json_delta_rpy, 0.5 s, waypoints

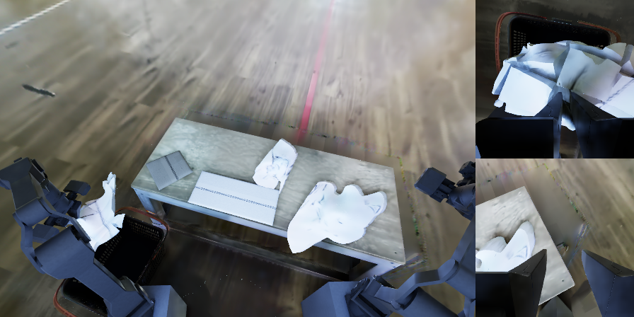R 203 -513 257, 39 -39 -83, -71 -71 0, 35. L 230 532 100, -3 -2 -100, 98 -22 -3, 6. Camera -101 67 822, 62 -4 -78, -3 -100 3

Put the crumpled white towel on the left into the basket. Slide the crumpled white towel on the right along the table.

{"left": {"grip": 0.00}}
